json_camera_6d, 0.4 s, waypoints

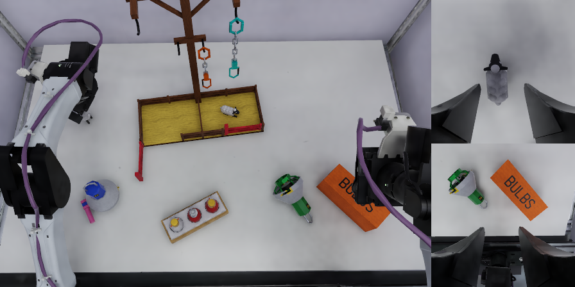R 299 82 661, 1 -14 99, 100 -1 -1, 47. L -386 -103 946, -59 8 80, 32 -89 33, 61. Camera 899, -2 -37 -93
{"right": {"position": [0.299, 0.082, 0.661], "rotation": [-0.013, -0.991, -0.135, 1.000, -0.012, -0.011], "gripper": 0.047}, "left": {"position": [-0.386, -0.103, 0.946], "rotation": [-0.739, -0.455, -0.497, 0.324, -0.887, 0.329], "gripper": 0.061}}

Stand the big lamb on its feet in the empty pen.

{"right": {"position": [0.299, 0.082, 0.661], "rotation": [-0.013, -0.992, -0.124, 1.000, -0.011, -0.012], "gripper": 0.048}, "left": {"position": [-0.385, -0.089, 0.966], "rotation": [-0.734, -0.460, -0.499, 0.306, -0.881, 0.362], "gripper": 0.062}}
